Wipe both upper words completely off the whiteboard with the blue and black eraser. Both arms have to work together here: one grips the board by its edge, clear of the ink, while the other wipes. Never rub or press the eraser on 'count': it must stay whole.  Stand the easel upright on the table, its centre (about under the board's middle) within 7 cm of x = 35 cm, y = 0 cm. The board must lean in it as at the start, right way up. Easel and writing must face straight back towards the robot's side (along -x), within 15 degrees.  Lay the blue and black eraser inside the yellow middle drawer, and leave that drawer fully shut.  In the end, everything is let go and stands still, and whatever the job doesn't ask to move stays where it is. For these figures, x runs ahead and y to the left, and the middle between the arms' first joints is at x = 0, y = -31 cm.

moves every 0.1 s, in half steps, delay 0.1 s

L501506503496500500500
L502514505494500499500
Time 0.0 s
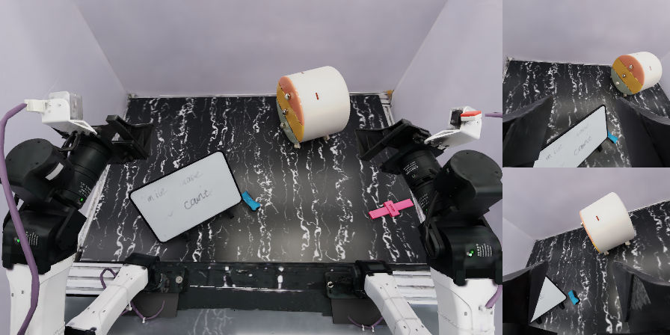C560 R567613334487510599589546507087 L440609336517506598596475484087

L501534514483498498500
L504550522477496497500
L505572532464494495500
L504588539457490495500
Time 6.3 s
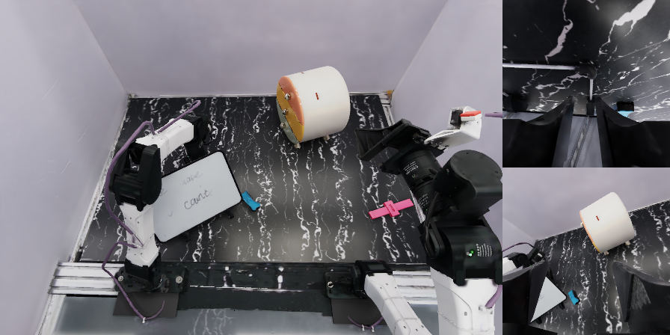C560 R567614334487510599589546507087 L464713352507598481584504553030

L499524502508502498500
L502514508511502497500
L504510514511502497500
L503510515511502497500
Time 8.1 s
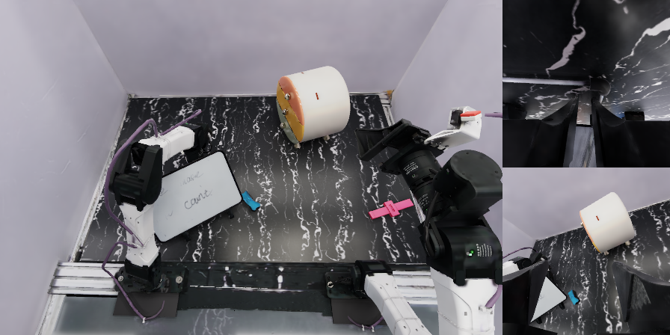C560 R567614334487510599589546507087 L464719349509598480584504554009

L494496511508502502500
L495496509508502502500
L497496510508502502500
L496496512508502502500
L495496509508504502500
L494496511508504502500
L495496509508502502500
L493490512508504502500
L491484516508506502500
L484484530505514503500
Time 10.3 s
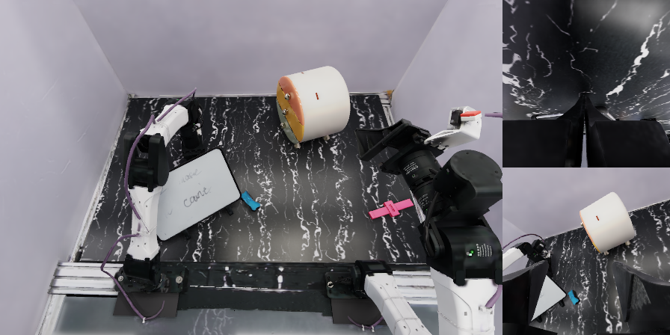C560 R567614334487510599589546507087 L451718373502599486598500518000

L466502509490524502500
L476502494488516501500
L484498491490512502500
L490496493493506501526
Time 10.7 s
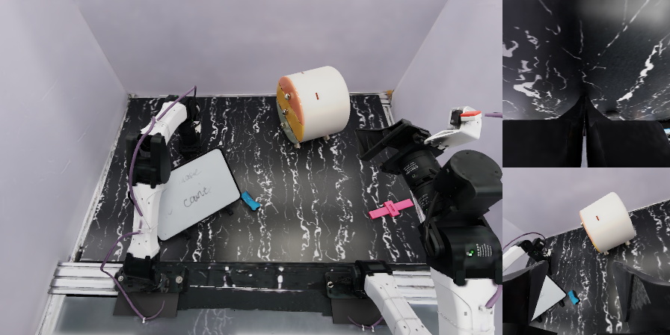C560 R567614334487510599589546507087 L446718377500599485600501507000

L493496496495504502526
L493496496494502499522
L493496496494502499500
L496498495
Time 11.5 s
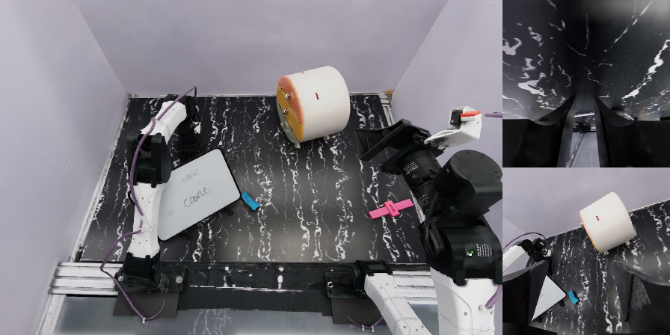C560 R567614334487510599589546507087 L445718376499598481600502503025

L503464504
L504450502
L519456503504498502500
L535468503503494504500
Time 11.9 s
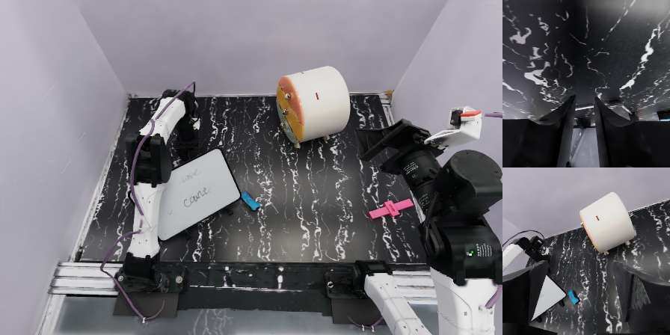C560 R567614334487510599589546507087 L445713377499599483600502503025

L561490505506490506500
L585502511510486507500
L581508509510486507500
L587510511513482509500
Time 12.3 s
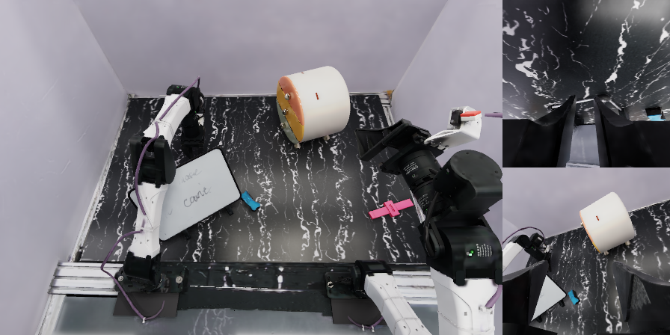C560 R567614334487510599589546507087 L452710379498599486600503505025

L586510510517476511500
L588508513520472513500
L592506511526470514529
L599506506531468514529
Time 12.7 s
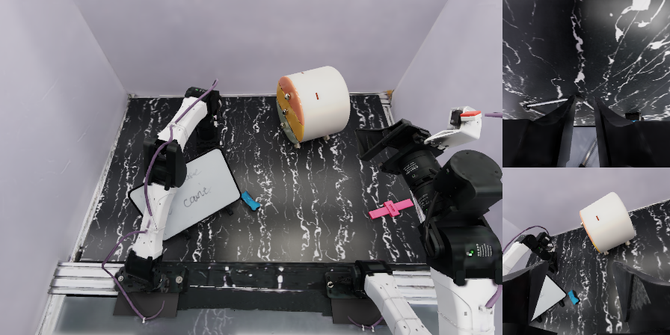C560 R567614334487510599589546507087 L464711377494599489599508511029

L598504500532468513520
L589494486535466512500
L586474483542464511500
L571460486543464509500
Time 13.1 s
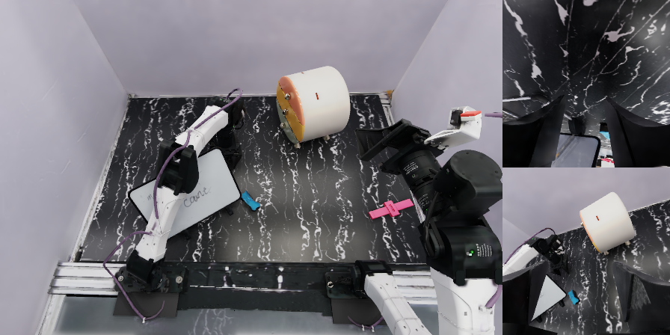C560 R567614334487510599589546507087 L478716373485599494596516521053

L569448482548464508500
L563450472549462506500
L550458470545464506500
L546458461546464504500
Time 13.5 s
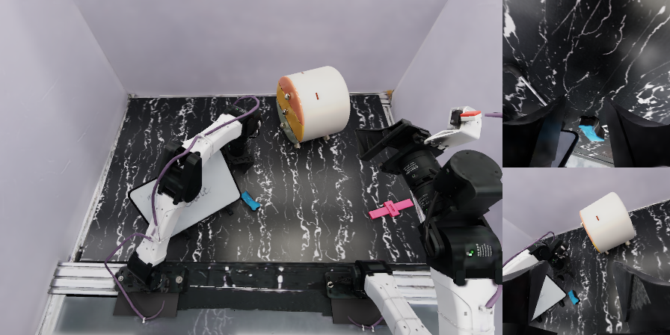C560 R567614334487510599589546507087 L487713365478597504592519534053

L544460456546464502500
L534464454545464501500
L534462450546466500500
L530466453547466498500
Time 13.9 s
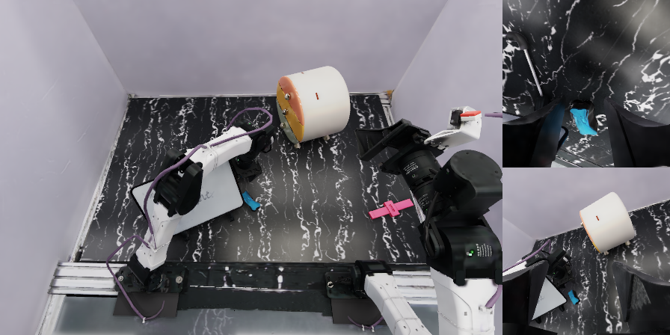C560 R567614334487510599589546507087 L492710354472595514586519547053

L525470454542468498500
L519472469536474497500
L516476479534476496500
L509480482530480495500
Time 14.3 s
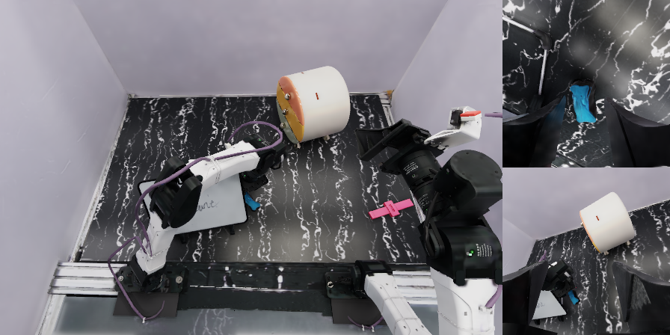C560 R567614334487510599589546507087 L496709346468592522582515556053

L508482481530482495500
L509478482528486495500
L509478487526488494500
L509478491524488493500
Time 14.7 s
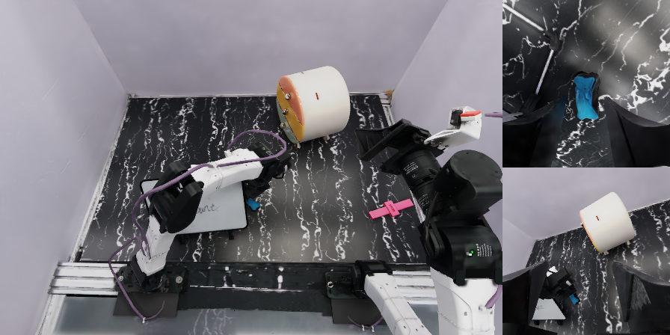C560 R567614334487510599589546507087 L497709341465590527577512562053

L506478494522488493500
L506480492522490493500
L506480489521492495500
L504480493519494494500
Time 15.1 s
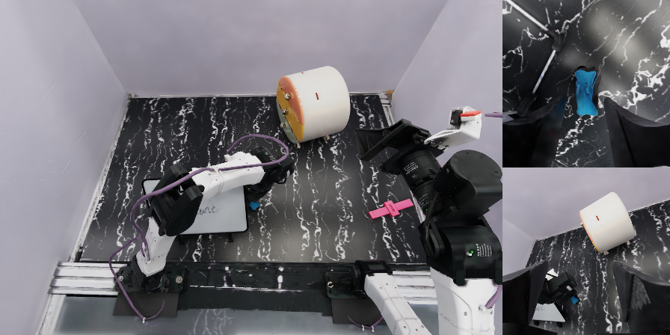C560 R567614334487510599589546507087 L498709339464589529575509565053

L503478499517494493500
L501478503514494494500
L500478504514496494500
L500478504514496494500
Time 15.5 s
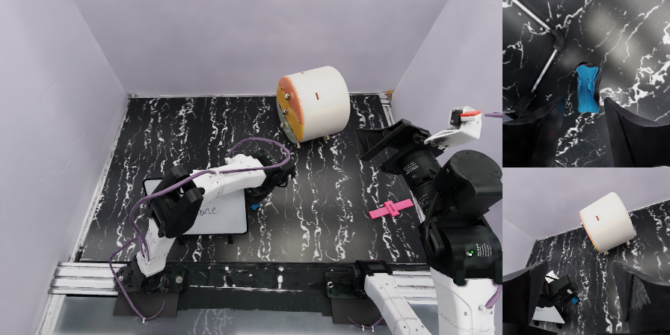C560 R567614334487510599589546507087 L498709338464588530574508566053

L500478504514498496500
L500480504512498495500
L503486504509498496500
L499496502
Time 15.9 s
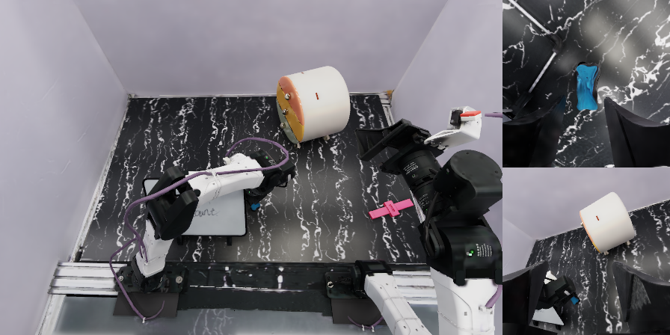C560 R567614334487510599589546507087 L498706338465587534574503567053

L499504502
L500506500
L500506500
L500504500
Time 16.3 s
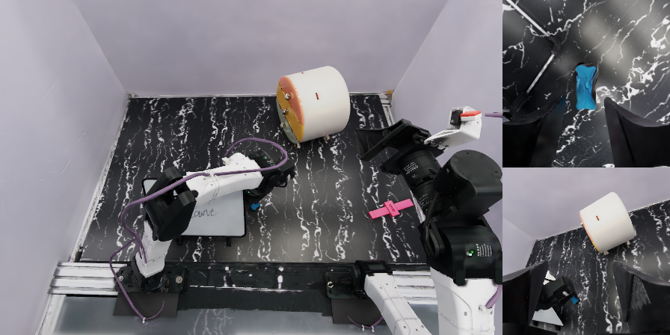C560 R567614334487510599589546507087 L498706339466587536573501568053

L500504500
L500504500
L500504500
L500504500
L500504500
L500504500
L500504500
hold
L500504500
L501504498
L501504498
L501504498
L501504507
L502504517
L507504538
L512502558
L511494576498504499500
L506490578494506499500
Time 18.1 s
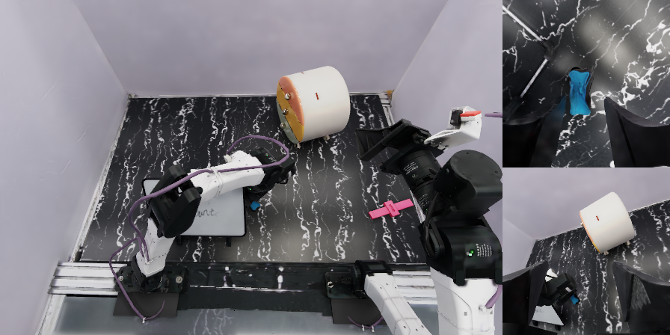C560 R567614334487510599589546507087 L499707341465587535573502568053

L492486562487512500500
L480486541479518498500
L459488521468526496500
L449486511459530492500
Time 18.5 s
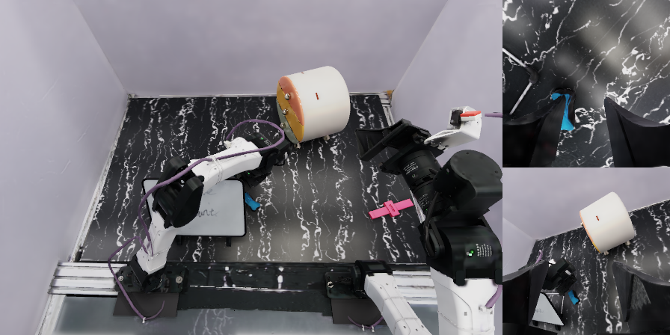C560 R567614334487510599589546507087 L497707354467588533575504566053

L437484503456536488480
L429482493457540484480
L423482479460544481485
L425476471463544476500
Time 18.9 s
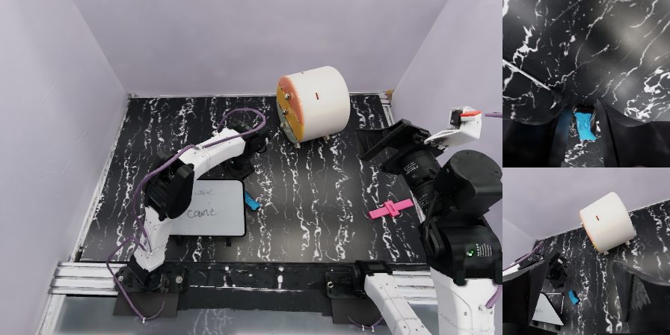C560 R567614334487510599589546507087 L485709356470594517582516555034

L455472478477536476500
L457476479479536475500
L453484477480536473500
L452488474481532476500
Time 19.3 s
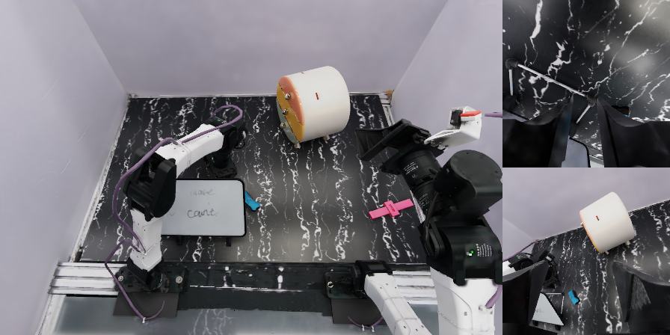C560 R567614334487510599589546507087 L473708352477597506590518540033

L443488474481532476500
L443486476482532474500
L449488473485532474500
L444490470483532473500
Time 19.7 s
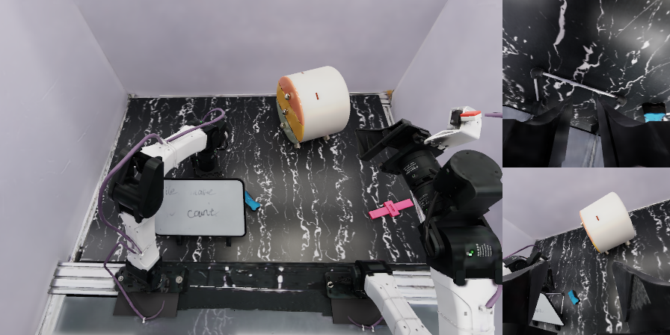C560 R567614334487510599589546507087 L462710348484599496595517527033

L445492471485532474500
L450492471486530475500
L467490480492524477500
L477490483495522479500
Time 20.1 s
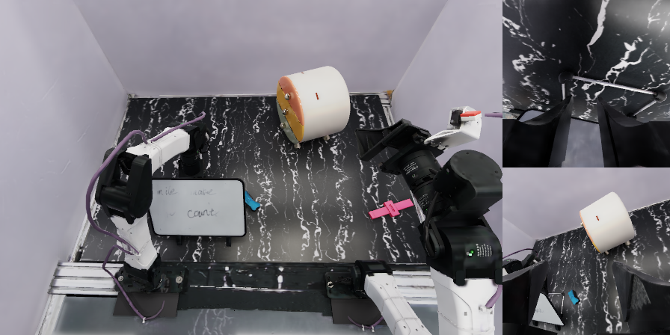C560 R567614334487510599589546507087 L451711343489599487598513515033

L484490487497518480500
L485490485498516483500
L486490488500512484500
L490488490500510484500
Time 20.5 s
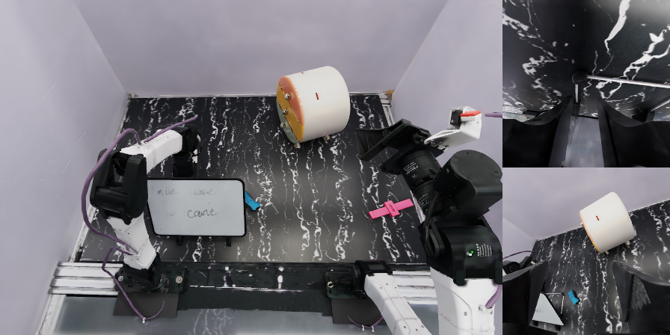C560 R567614334487510599589546507087 L446712341492598483599510507033

L495488493501510485500
L496488495501508485500
L495488493500508487500
L495488493500506487500
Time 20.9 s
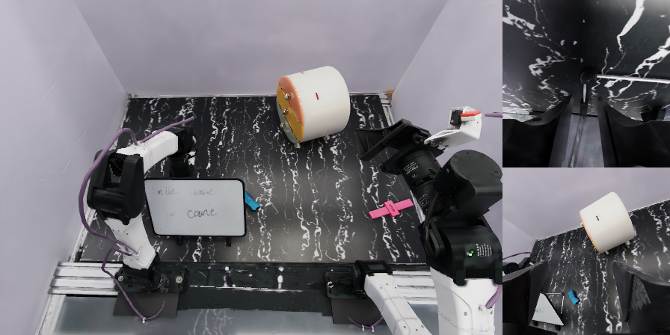C560 R567614334487510599589546507087 L443712339493598481600508503033

L498488495502504488500
L505486496502502488500
L510486498504502488500
L511486501504502488500
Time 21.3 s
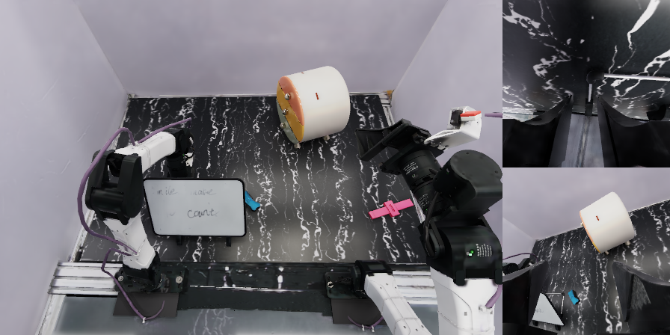C560 R567614334487510599589546507087 L441713338493598480600507501033

L511486501504500488500
L511486501504500488500
L511486501503500490500
L507492499503500495500
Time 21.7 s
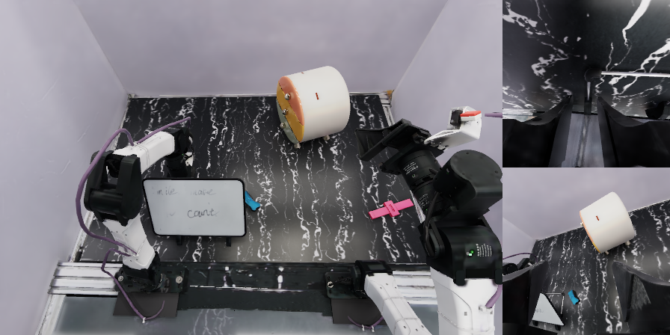C560 R567614334487510599589546507087 L442711338496598481600504501033

L504498497
hold
hold
hold
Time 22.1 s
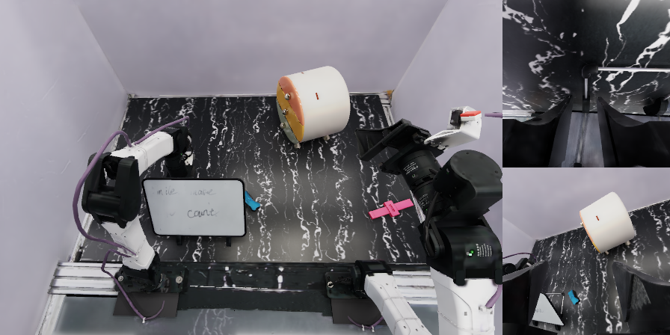C560 R567614334487510599589546507087 L443711338498598482600502501033

hold
L500508500
L501516498
L502524496
L502528496500502500500
L503528499
L504524500
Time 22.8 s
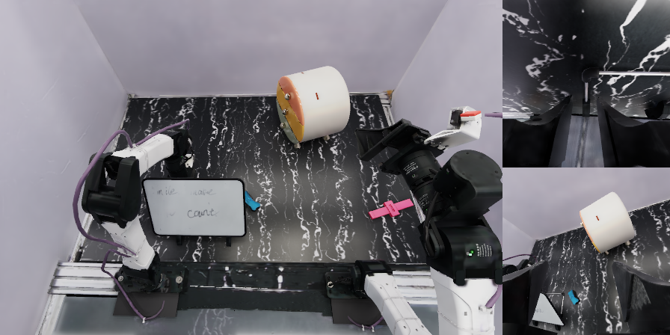C560 R567614334487510599589546507087 L443713337498598482600502501033

L504524502
L504526502
L502524501
L503526499
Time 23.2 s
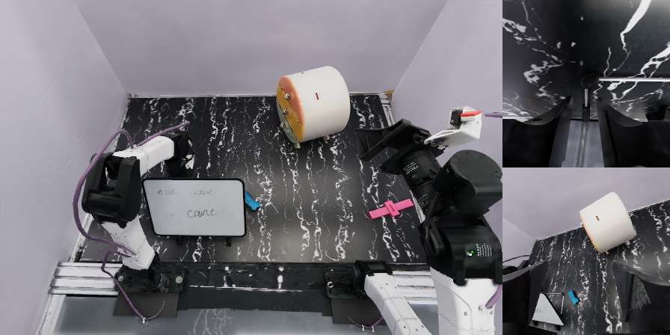C560 R567614334487510599589546507087 L443715337498599483600502501033

L501526498
L502524496
L502522496495502502500
L502520496495502502500
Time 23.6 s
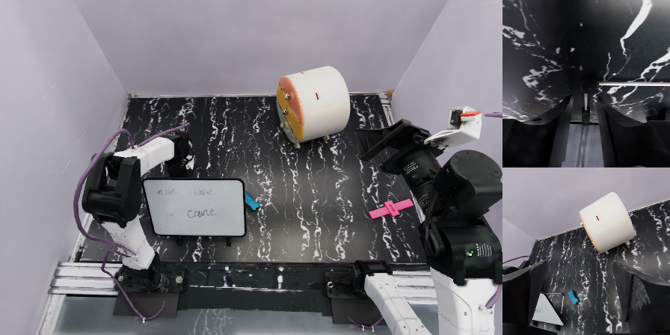C560 R567614334487510599589546507087 L443716338499599484600501501033

L500518496495502502500
L501516494493502501500
L501516494493500501500
L500514496495500502500
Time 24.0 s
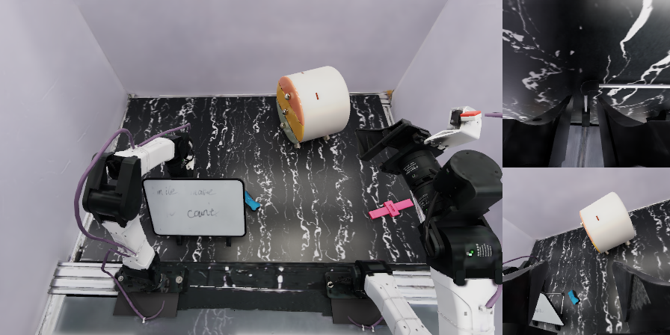C560 R567614334487510599589546507087 L443717338499599484600502501033

L501508498
hold
hold
hold
L500498500500500500466
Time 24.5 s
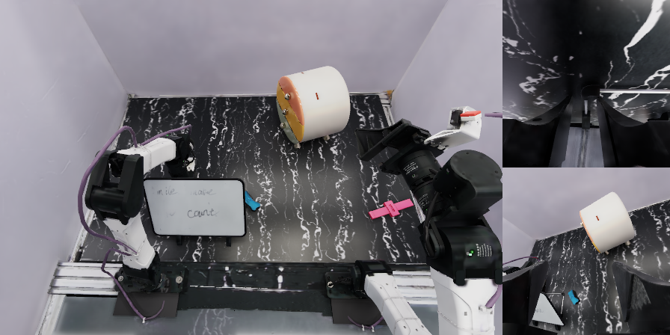C560 R567614334487510599589546507087 L443719337498598482600502501033

L500498500500500500466
L500498500500500500479
hold
hold
